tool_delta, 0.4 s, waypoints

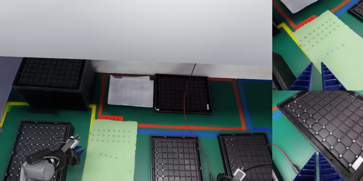R 520 1223 183, 45 71 54, 77 0 -64, 7. L -250 1143 307, 47 71 53, 75 0 -66, 21. Camera 1302, 2 87 50, 100 -2 0

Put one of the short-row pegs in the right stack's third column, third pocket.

R520554525496500506496 L500500500500500500498
